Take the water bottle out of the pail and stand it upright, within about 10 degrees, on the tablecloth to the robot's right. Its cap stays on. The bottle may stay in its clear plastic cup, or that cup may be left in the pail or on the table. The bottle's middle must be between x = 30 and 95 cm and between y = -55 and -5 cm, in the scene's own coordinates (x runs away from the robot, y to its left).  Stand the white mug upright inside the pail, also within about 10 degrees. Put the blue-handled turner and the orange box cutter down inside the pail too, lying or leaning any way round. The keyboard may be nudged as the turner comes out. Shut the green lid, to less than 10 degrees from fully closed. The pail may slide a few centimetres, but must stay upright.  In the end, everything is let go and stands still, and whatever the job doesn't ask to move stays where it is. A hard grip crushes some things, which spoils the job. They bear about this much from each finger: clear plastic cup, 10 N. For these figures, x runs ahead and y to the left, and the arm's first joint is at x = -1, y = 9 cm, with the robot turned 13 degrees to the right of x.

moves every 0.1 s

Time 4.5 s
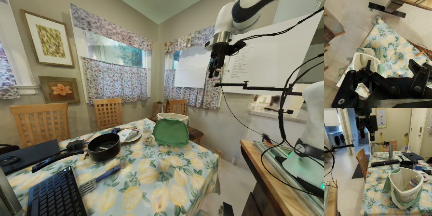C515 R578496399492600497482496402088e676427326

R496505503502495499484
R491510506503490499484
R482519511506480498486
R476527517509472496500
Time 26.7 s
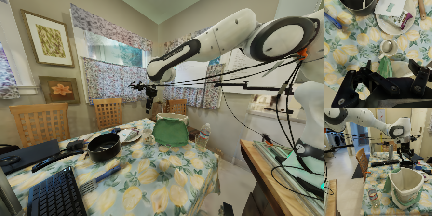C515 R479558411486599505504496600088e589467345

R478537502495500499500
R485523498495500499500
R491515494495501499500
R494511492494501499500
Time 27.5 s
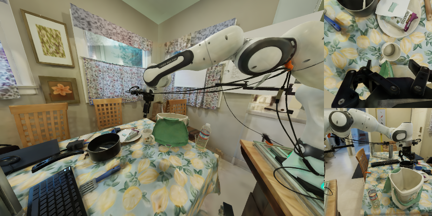C515 R475566411487599501504499600088e586476349

R496503498
R497499498
R498496498
R500496499
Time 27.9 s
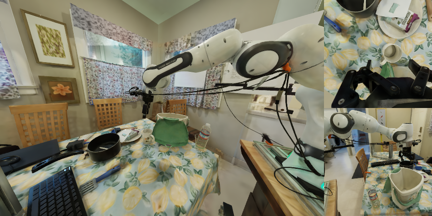C515 R474566411487599501504500600088e585477350

R501498500
R502499500
R503500500
R503500500
R503500500
R503500500
R503500500
R503500500
R502500500
R502499500
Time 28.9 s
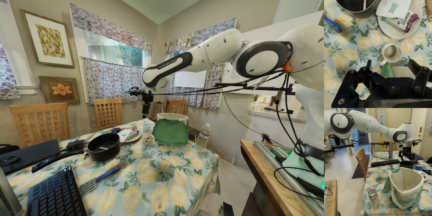C515 R474566411487599501504500600088e585477350

R501498499
R501498499
R501498499
hold
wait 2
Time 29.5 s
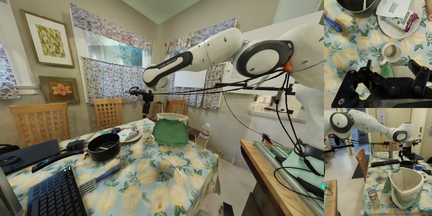C515 R474566411487599500505500600088e586477350

hold
hold
hold
hold
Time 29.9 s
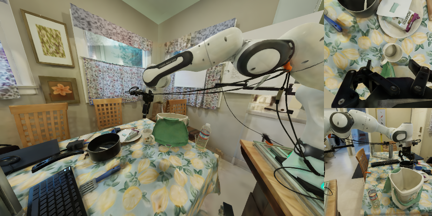C515 R474566410487599500504500600088e586477350

R500500502
R500500502
R500518502500501500460
R500537502500502500460
R499553502500503500460
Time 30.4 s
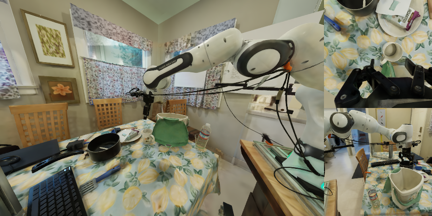C515 R475568411487599500505500600075e585477350

R496565501500504501461
R494570500500504501471
R493570500500505502481
R492563500499504502491
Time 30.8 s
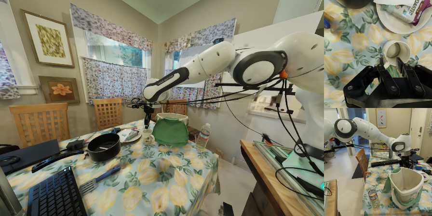C515 R477588411489599502508499600036e583485350

R491557501499503502500
R490546502499502502500
R487538503499502503500
R486529503498502503500e496536506
